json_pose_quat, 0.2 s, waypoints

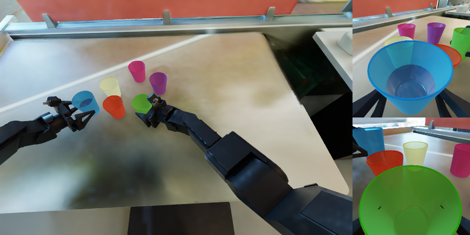R 580 162 56, 49 84 -25, 86 -51 -1, 69. L 567 381 79, 73 -63 -26, -65 -76 0, 67. Base. Camera 219 26 602, 50 0 -87, -1 -100 0
{"right": {"position": [0.580, 0.162, 0.056], "rotation": [0.308, -0.687, -0.389, -0.532], "gripper": 0.069}, "left": {"position": [0.567, 0.381, 0.079], "rotation": [0.210, 0.743, -0.277, 0.572], "gripper": 0.067}, "base": [0.000, 0.000, 0.000]}

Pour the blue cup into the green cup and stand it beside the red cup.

{"right": {"position": [0.578, 0.171, 0.049], "rotation": [0.311, -0.688, -0.388, -0.528], "gripper": 0.062}, "left": {"position": [0.567, 0.385, 0.064], "rotation": [0.209, 0.748, -0.269, 0.569], "gripper": 0.060}, "base": [0.000, 0.000, -0.001]}
